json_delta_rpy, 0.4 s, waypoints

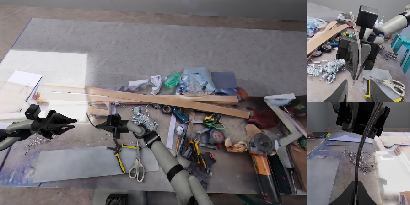R 349 -52 157, 1 100 -2, 100 -1 -2, 3. L 356 36 203, 0 -100 -2, -96 0 27, 23. Camera 235 -278 691, 39 -4 -92, -4 -100 3

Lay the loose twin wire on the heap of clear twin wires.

{"right": {"position": {"x": 1.8, "y": 21.0, "z": 4.1}, "rotation": {"roll": 1.2, "pitch": -0.9, "yaw": 0.4}, "grip": 0.00}, "left": {"position": {"x": 2.0, "y": -55.5, "z": 1.6}, "rotation": {"roll": -0.6, "pitch": 0.5, "yaw": 0.0}}}
